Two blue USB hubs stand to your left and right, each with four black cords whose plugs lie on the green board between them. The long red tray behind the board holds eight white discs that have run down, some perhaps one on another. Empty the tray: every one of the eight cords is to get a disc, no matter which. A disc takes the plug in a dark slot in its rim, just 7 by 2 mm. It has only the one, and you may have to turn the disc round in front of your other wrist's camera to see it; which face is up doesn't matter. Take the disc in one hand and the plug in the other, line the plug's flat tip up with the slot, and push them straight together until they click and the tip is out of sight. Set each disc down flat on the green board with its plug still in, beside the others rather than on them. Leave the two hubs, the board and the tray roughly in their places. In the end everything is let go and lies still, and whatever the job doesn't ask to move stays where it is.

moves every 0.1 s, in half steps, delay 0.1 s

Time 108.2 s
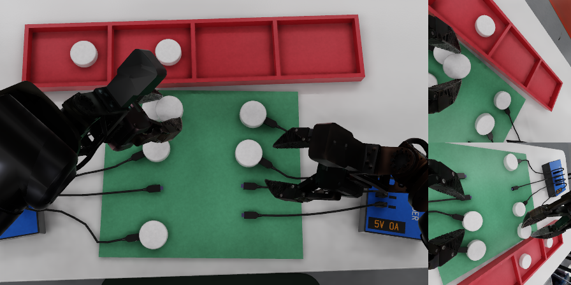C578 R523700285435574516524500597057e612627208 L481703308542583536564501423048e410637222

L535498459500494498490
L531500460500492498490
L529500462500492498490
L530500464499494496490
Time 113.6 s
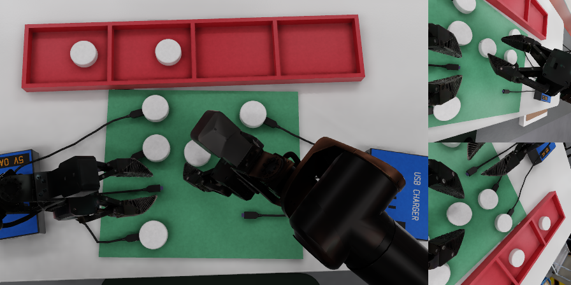C578 R491705292449579534556500583057e581645216 L474705275571569513519500402033e383626200

L492502499501510496500
L496500497501510496500
L496502501
hold
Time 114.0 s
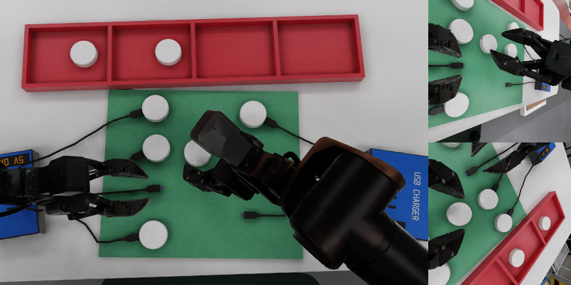C578 R491705292449579534556500583057e581645216 L472706274574567508510500401033e384626201

hold
hold
hold
hold
hold
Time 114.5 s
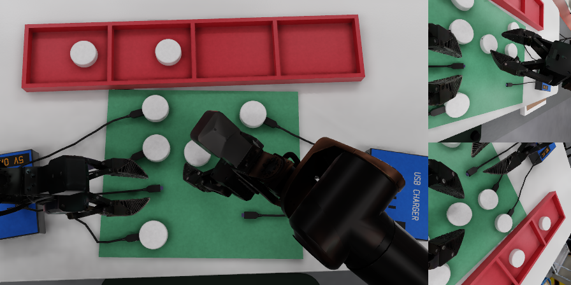C578 R491705292449579534556500583057e581645216 L472706274574567508510501400033e384626201

R500506502 L502506500
R498512502 L506514501498498500500
R498522500 L506524499
R498528498 L506530499500498500500
R500526498 L502526498
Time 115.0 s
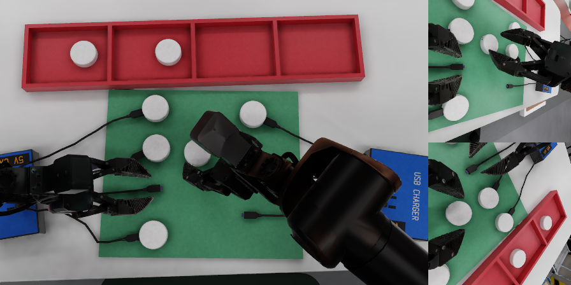C578 R491709292449579535556500583057e581646216 L473709275574567509511501401033e385628201

R500520498 L501520494
R500510498500500500476 L500510498500500500472
R500504498500500500476 L500506498500500500472
R498500500500500500481 L500504498498500500480
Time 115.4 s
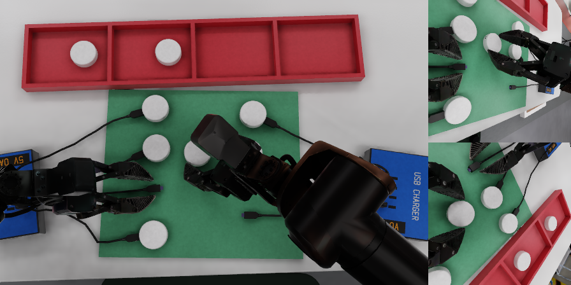C578 R491711292449579535556500583051e581646215 L473711274574567509512500401019e386629201

R500500500500500500486 L500504498498500500494
R500500500500500500486 L500504498500500500494
R500500502500500500486 L497502496500500500494
R500488502 L497496496
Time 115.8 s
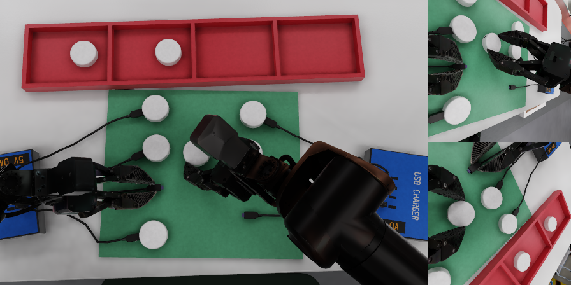C578 R491711292449579534556500583048e581646216 L473711275574566509511500401012e386629201

R500474500 L497488496
R498456498502494502490 L494478499
R497448494502490502490 L492468503
R495466480502486500490 L489466506
